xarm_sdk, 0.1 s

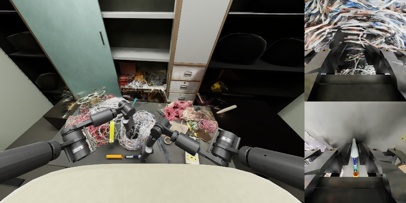R 387 72 21, 1 27 -96, -100 2 -1, 17. L 584 169 14, 5 -3 -100, 95 -31 5, 37. Base. Camera 115 -1 800, 73 0 -68, 0 -100 0
right.set_servo_cartesian([386.5, 71.6, 20.5, -179.7, 15.8, -91.1])
right.set_gripper_position(191)
left.set_servo_cartesian([584.4, 169.5, 14.3, 176.9, 0.7, 71.7])
left.set_gripper_position(409)
base.move(0.0, 0.0, 0.0)

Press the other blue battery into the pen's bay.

right.set_servo_cartesian([386.5, 71.6, 20.5, -179.8, 15.8, -91.1])
right.set_gripper_position(0)
left.set_servo_cartesian([587.8, 175.2, 18.9, 176.5, -0.2, 65.0])
left.set_gripper_position(345)
base.move(0.2, 0.0, 0.0)
